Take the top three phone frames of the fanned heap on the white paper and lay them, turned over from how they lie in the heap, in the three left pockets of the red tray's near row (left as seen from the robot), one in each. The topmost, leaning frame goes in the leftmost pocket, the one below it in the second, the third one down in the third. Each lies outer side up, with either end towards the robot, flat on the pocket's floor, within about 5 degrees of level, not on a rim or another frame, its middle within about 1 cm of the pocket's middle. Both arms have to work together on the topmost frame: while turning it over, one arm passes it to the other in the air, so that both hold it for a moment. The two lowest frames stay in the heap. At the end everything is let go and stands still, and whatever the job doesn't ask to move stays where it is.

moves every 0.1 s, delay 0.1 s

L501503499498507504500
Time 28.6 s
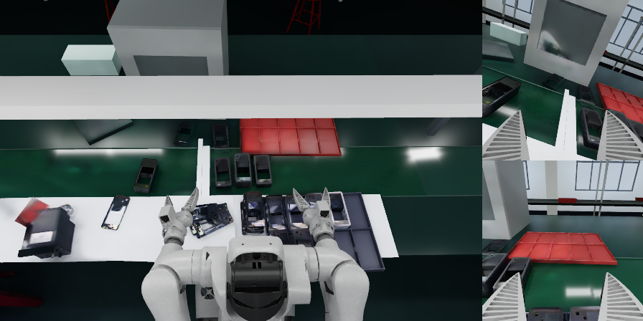C557 R575771389498535594600498503119e556733226 L444772386498535594594469514119e462732223

L502506498495514507500
L507505499495518508500e447513507
L509504501495519508500e440511510
L509507500494519509500
L508508499495519509500
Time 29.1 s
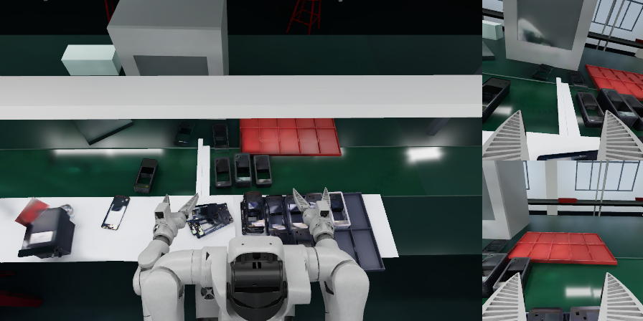C557 R575771389498535594600498503119e556733226 L444775384515544588598481493119e444735226

L507508499495518509472
L506509498494518509472
L506508498494519509489e443492526
L505509498494519509500e444485528
L505510498494519510500
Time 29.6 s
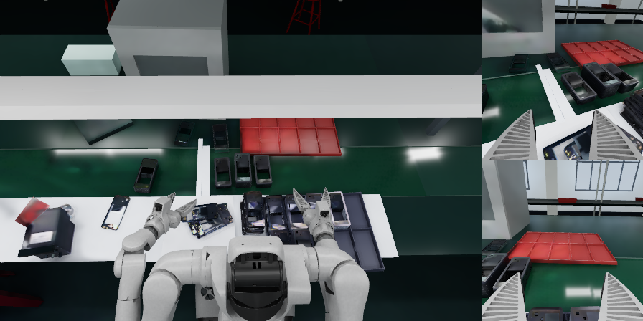C557 R575771389498535594600498503119e556733226 L446780383533556576593494464090e419735236

L505510497494518510500
L503510497494518510500
L501511498494518510500
L500510499494518510500
L501509499495518510500
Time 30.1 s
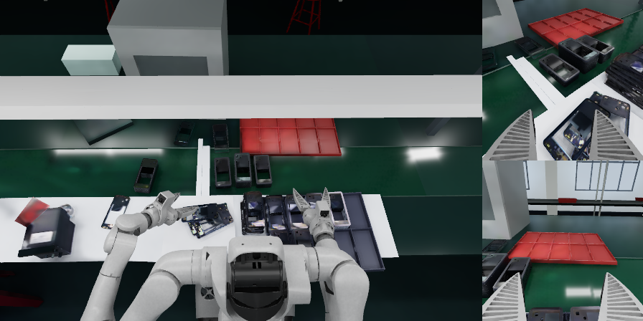C557 R575771389498535594600498503119e556733226 L448785381544570556578502437090e397725252

L501509499495518510500
L501510499495518510500
L501511499495519510500
L501511498494519510500
L500511498494518510500
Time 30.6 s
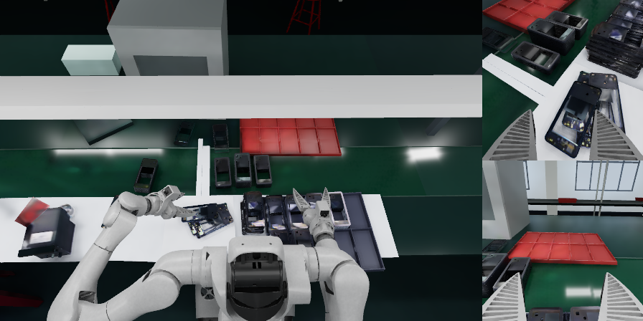C557 R575771389498535594600498503119e556733226 L448790380546582535554505416090e385711271

L500511500495518510500
L500510500495517509500
L500508501496515508500
L499506502497512507500
L499503502499507504500
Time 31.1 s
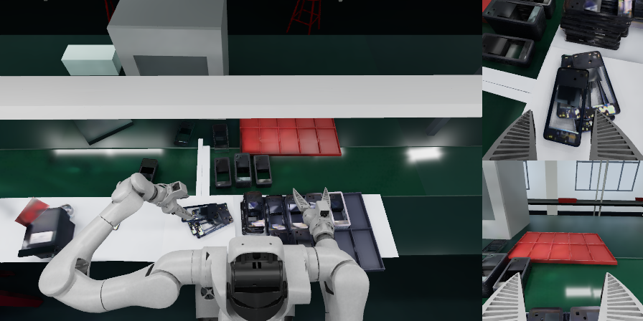C557 R575771389498535594600498503119e556733226 L449795379541590516530503405090e382700289

L499503501499506504500
L500505500498508504500
L499505501497510505500
L499505501497509505500
L498498506500505503500
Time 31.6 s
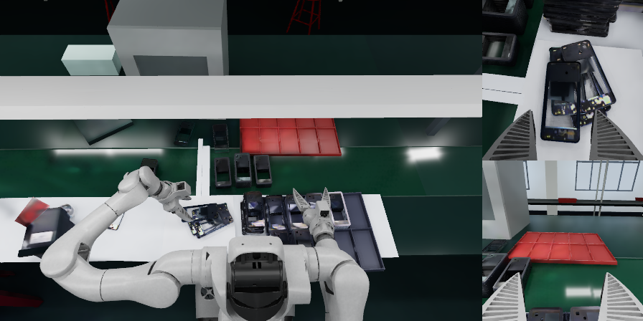C557 R575771389498535594600498503119e556733226 L449798377537593505517499401090e384694300

L500488516504502501500
L500495507
hold
hold
hold
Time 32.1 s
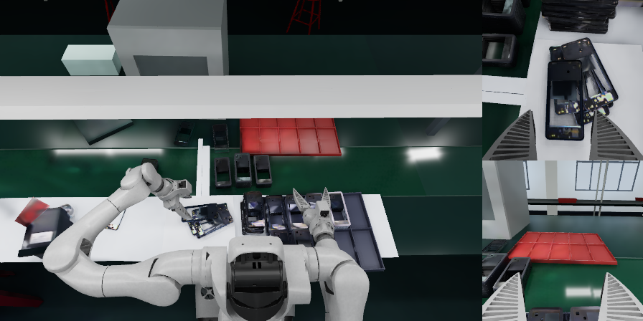C557 R575771389498535594600498503119e556733226 L449798379534594504513499401090e384694303

hold
L501510500497501499500
L501518500494501498500
L500502514
L501495522502500498500e499511509
L502506508498500497500e499520509
L503504511498499497500
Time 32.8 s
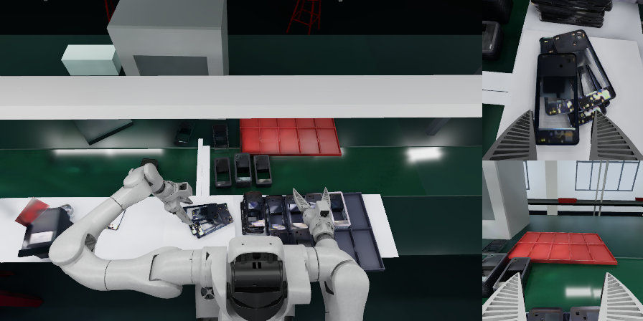C557 R575771389498535594600498503119e556733226 L449806376536593495511491401090e384698308

L502502510
L501502509
L500505503
L500506501
L500506501
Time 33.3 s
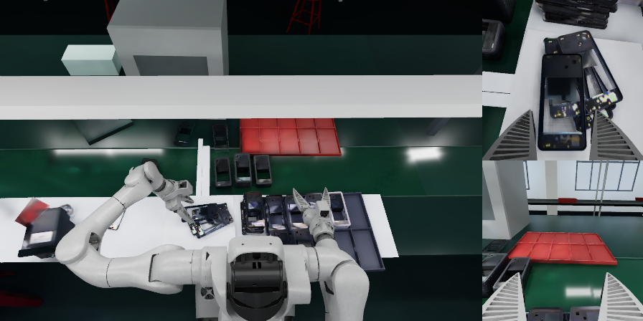C557 R575771389498535594600498503119e556733226 L450809378538592494511488401090e384704310

L500506501
L500506501
L500504501
L500503500
L500501501
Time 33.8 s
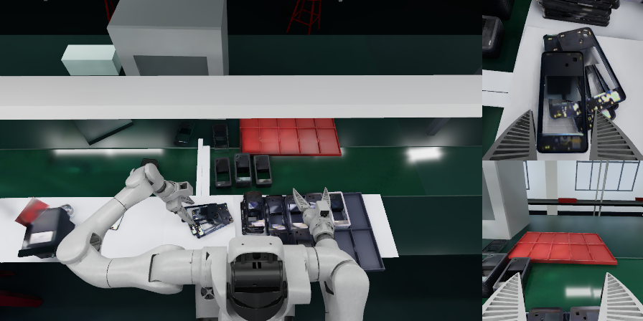C557 R575771389498535594600498503119e556733226 L450811378538592494512488401090e384705310

hold
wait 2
L500501501500500500474
L500501500500500500474
L500499500500500499488
L500499500499500499491
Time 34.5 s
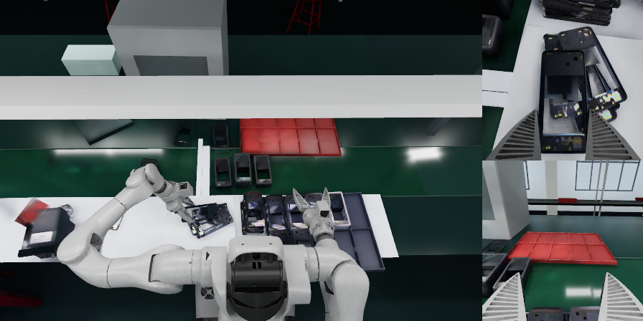C557 R575771389498535594600498503119e556733226 L450811379538592494512489401074e384706311

L501501499499500500491
L501499501500500500491
hold
hold
hold
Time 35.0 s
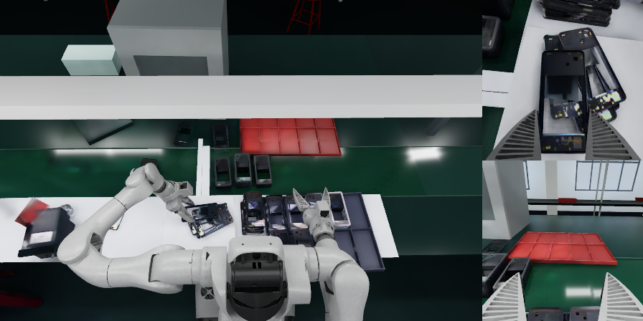C557 R575771389498535594600498503119e556733226 L450811379539592493511488401074e384706311

hold
R498499501500497506500 L500490500
R495499502499494512500 L500480500
R492498504499493515500 L502472500496496494490
R487496506500493515500e514527516 L503470499493493488490
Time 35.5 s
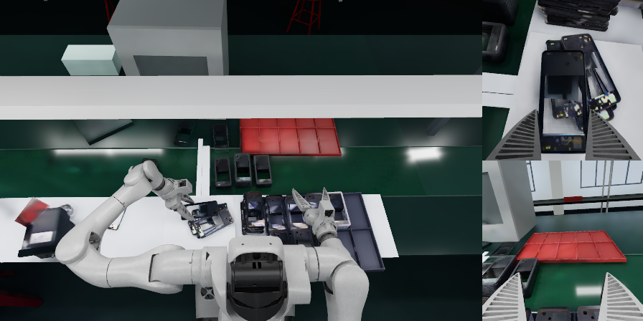C557 R573771390489535593599509509119e557737229 L450805379540591493512487402074e384704310

R483494509500493515500e520527517 L505471502492491485490
R479494510499492515500 L508474502491490484490
R474492512500491515500 L513473506491490484490
R472491513500492515500 L515473510491490484490
R470490514500492515474 L515472515492491485490
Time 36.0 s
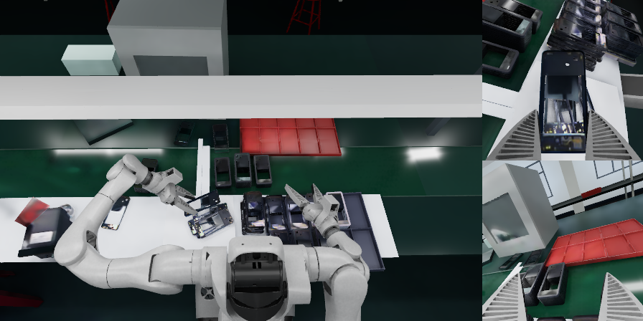C557 R563769393467531589591536521119e563751239 L455792380564576489522468408074e384704309

R468489514500492515474e511525529 L516471519494490485490
R468489515500492514488e510522529 L518471521495490486490
R468491515500493514500 L520478517493490486490
R478493510500495509500 L515486510494494490490
R477492510500495509500 L516486510495494490490
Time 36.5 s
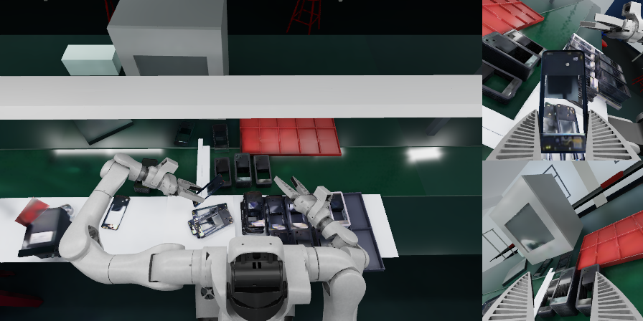C557 R547764399450521584576557531091e566762253 L463781387582557493527451417074e384707313

R471491512500494512500 L520482513494493487490
R476492510500495510500 L515488510495494490490
R477492510500495509500 L516488510494494490490
R470491512499494512500 L520485513493492487490
R476493510500495510500 L517489510495494490490
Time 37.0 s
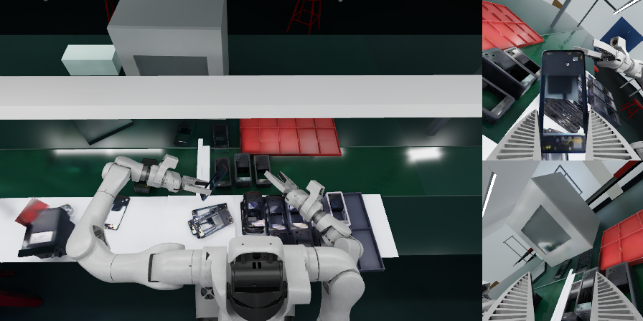C557 R535761404439512578562569537091e564767262 L471774393592540498525439425074e385713315

R476492510500495510500e500506515 L517490509494494490490
R470490511500494512500e500506517 L521486512492492487490
R479493509500496509500 L516491508494494490490e502509500
R479493510500495510500 L516491507494494490490e502510498
R471490511500493513500 L519487512493491487490
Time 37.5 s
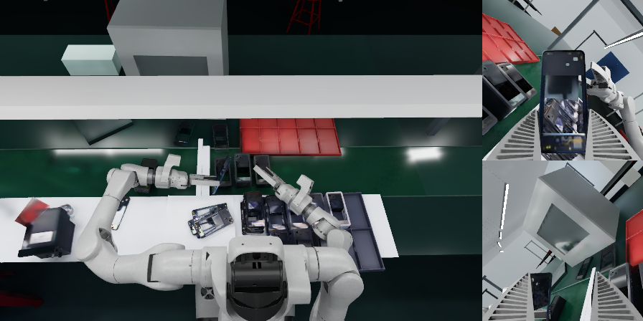C557 R523758408432503573547578540091e562770269 L479769397597524505521428434074e387719316

R468489511500492515500 L523486511491490484490
R473490509500493514500 L521491507491492486490
R483493506500495510500 L514494503494495491490
R486494505500496509500 L513493502495495491490
R485494505500496510500 L513491502495494490490
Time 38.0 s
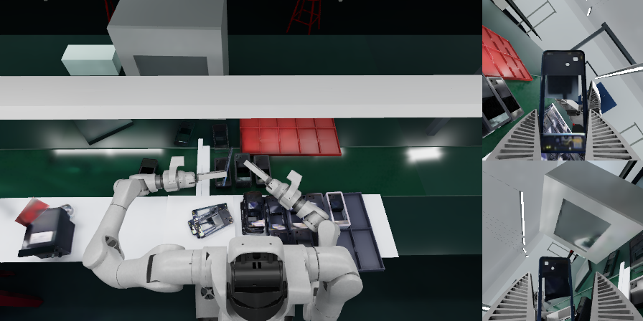C557 R510755411425488565523587543091e559772279 L488762403598503518513417446074e389729312

R486494505500496510500e501502510 L512493502495495491490
R491495504500497507500e503502507 L509495501497496493490
R494497502500497505500 L507494501497497494490
R494496501500497505500 L506494500497497494490
R494497501500497505500 L505494500497497495490
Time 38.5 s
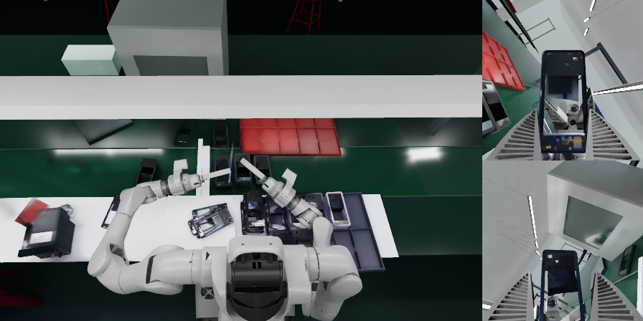C557 R505754413423479561510590544091e558773282 L492759404596493526506412452074e391735308

R494497500500497505500 L505495500498497495490
R494497500500497505500 L505495501498497495490
R495497500501498505500 L505494501498497495490
R496497501501498504500 L504494501498497496490
R498500501 L502497500499498497490
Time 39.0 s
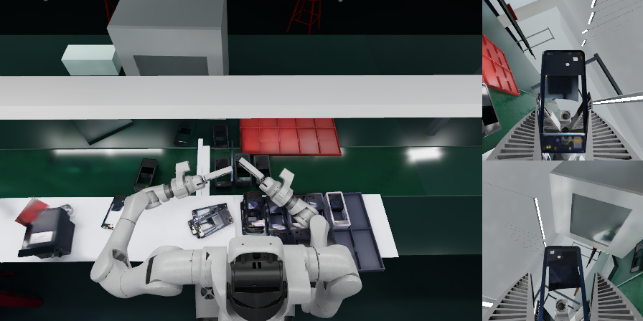C557 R503753413423472557500590544091e558773285 L495757405594487531502410456074e392738304

hold
hold
hold
hold
hold
hold
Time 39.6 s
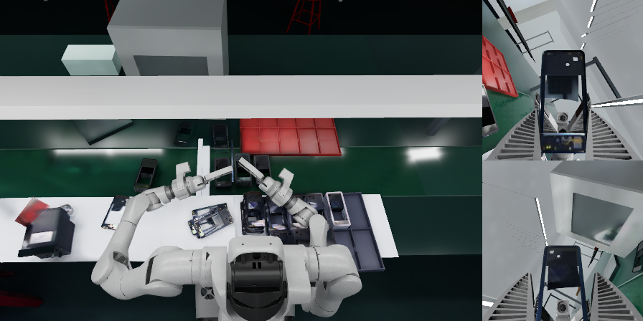C557 R502753413423471557499590544091e558773286 L495757405594485532500410457074e393739303

hold
R494499500
R489499500
R489499500
R492500500
R494501500
R494501499
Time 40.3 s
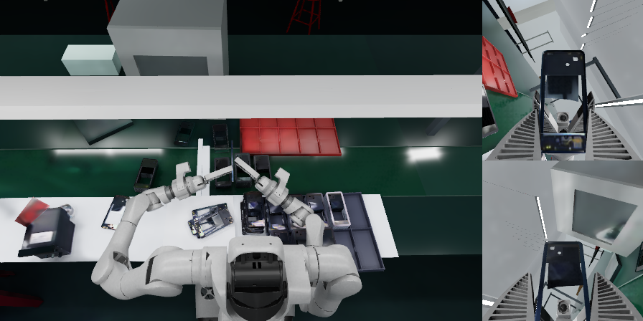C557 R498752413423471556499590545091e556773285 L495757405593485532500410457074e393739303

R494501499
R495501499
R495502500
R496502500
R499502500
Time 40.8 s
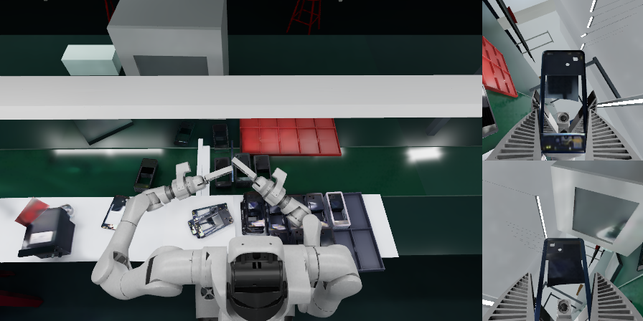C557 R495752413423471556499589545091e555773285 L495757405594485532500410457074e393739303

R500502500
R500502500
R500502500
R500502499
hold
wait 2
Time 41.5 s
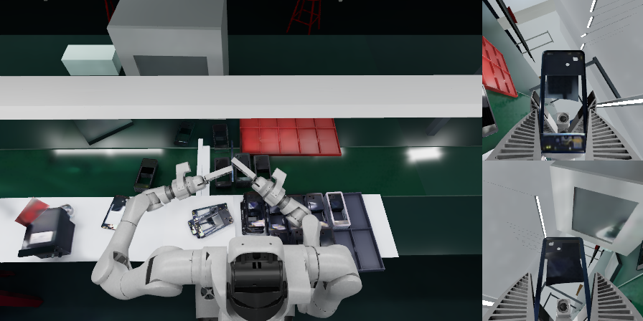C557 R495752413423471556499590544091e555773284 L495757405594485532500410457074e393739303

R500500500500499499473
R500500500500499499474
R501499500500500500487
R501500500500500500489
R501500500500500500489
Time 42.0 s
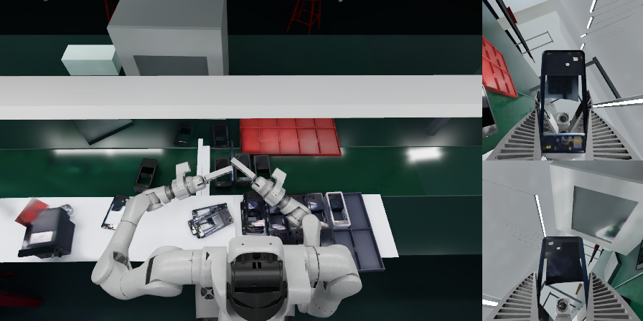C557 R495753412422472556499590544076e555773285 L495756405593485532500410457074e393739303

R501500500500500500489
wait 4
L500500500500500500518
L499500500500500500518
L498500500500500500514
L497500500
R504499500 L491500500
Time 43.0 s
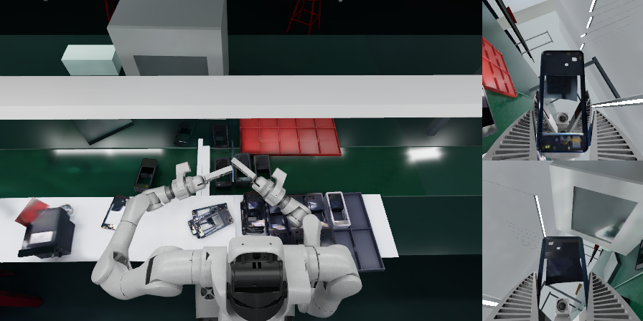C557 R495753413422472556500590544076e555773285 L495756405593485532500410457090e393739303

R509499500 L486501500
R514502509498501492490 L481505498503503508500
R515503518496503484490 L479508496506505516500
R514502525496504481490 L477507494508505519500
R512504528496503481490e515503531 L479510489508505519500
